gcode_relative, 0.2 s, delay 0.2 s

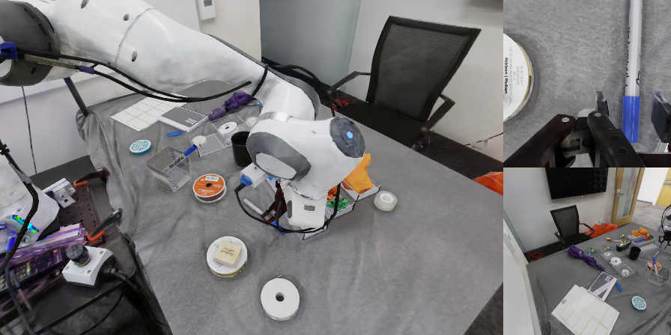R 524 -393 66, -9 42 -90, 99 17 -2, 38. Camera 263 -727 615, 39 63 -67, 82 -57 -6

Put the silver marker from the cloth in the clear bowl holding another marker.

G91 G1 X0.4 Y0.2 Z-8.8 A0.1 B0.1 C-0.2 S38.3
